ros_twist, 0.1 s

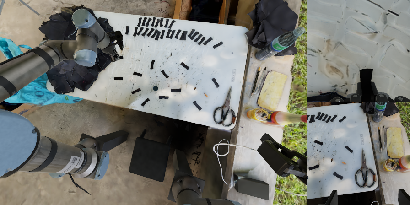R 377 -368 404, 45 -1 -89, -2 -100 0, 88. L 603 308 33, 1 0 -100, -86 -52 -1, 16. Camera 358 -104 724, 6 16 -99, 30 -94 -13

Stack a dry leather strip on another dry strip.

right_twist: {linear: {x: 0.000, y: 0.000, z: 0.000}, angular: {x: 0.00, y: 0.00, z: 0.00}}
right_gripper: {position: 0.088}
left_twist: {linear: {x: -0.114, y: -0.118, z: 0.041}, angular: {x: 0.01, y: 0.04, z: 0.10}}
left_gripper: {position: 0.007}
